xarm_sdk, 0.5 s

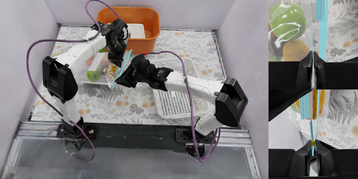R 216 98 175, 41 69 -60, -19 -58 -79, 8. L 314 98 169, 24 -22 -94, -30 -94 14, 1. Camera -180 20 853, 46 0 -89, 4 -100 2
right.set_servo_cartesian([216.1, 97.7, 174.6, -127.4, -6.3, -25.8])
right.set_gripper_position(71)
left.set_servo_cartesian([314.1, 97.8, 169.0, 171.4, -17.1, -15.1])
left.set_gripper_position(13)

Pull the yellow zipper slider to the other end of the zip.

right.set_servo_cartesian([218.1, 99.3, 180.7, -126.0, -6.7, -26.4])
right.set_gripper_position(0)
left.set_servo_cartesian([313.3, 98.4, 170.5, 171.4, -17.2, -15.3])
left.set_gripper_position(1)
